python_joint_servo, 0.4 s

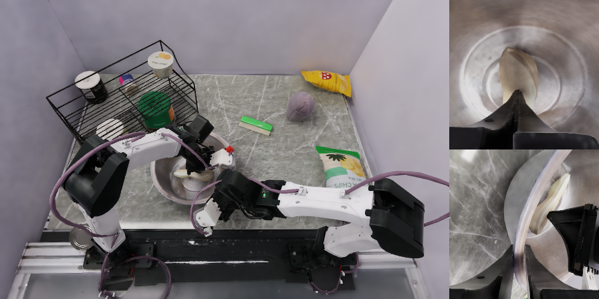R joints 66 81 44 -13 -2 -71, 169 12 101, 24 61 -76, 59 53 61, 15. L joints -38 105 67 -38 16 51, 272 68 47, 2 -38 -93, -100 3 -3, 0. Camera -123 8 861, 51 -2 -86, -1 -100 2
right.servo_j([1.145, 1.414, 0.760, -0.221, -0.030, -1.231])
right.gripper.move(0.015)
left.servo_j([-0.669, 1.824, 1.171, -0.660, 0.285, 0.896])
left.gripper.move(0.000)

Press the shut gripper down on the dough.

right.gripper.move(0.007)
left.servo_j([-0.654, 1.819, 1.052, -0.557, 0.285, 0.908])
